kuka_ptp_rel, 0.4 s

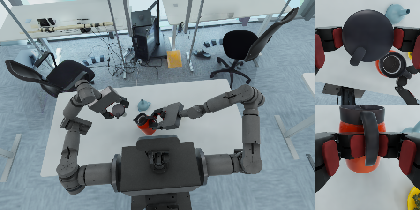R joints 16 79 130 103 154 8 133, 421 39 180, 24 68 -69, 94 -34 -2, 1. L joints -154 -78 129 -104 -61 121 -94, 484 261 259, 19 -20 -96, 41 -87 27, 85. Camera -165 2 1395, 51 -2 -86, -7 -100 -2

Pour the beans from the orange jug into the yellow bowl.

R: PTP_REL {A1 -21.15, A2 -4.84, A3 1.04, A4 3.31, A5 -17.93, A6 22.48, A7 -1.59}
R: GRIP(0.0)
L: GRIP(66.0)
